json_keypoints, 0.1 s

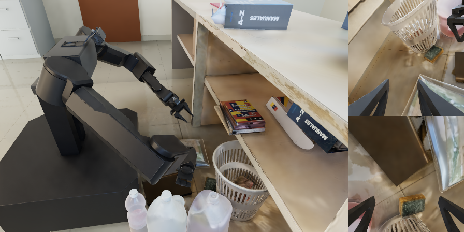R 403 -174 -236, 0 36 -93, 38 86 33, 95. L 465 73 -85, 62 -65 -45, -78 -40 -49, 42. Camera 252 -850 573, 12 82 -56, 99 -14 0
{"right": {"points": [403.4, -216.7, -124.3, 381.0, -223.6, -255.4, 425.0, -124.1, -217.5]}, "left": {"points": [391.2, 150.5, -30.9, 441.2, 60.4, -99.7, 489.1, 85.2, -69.6]}}

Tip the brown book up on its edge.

{"right": {"points": [410.8, -210.0, -166.0, 389.3, -215.1, -297.7, 434.3, -115.0, -256.9]}, "left": {"points": [400.4, 158.2, -37.8, 444.9, 67.5, -108.5, 491.9, 92.0, -87.4]}}
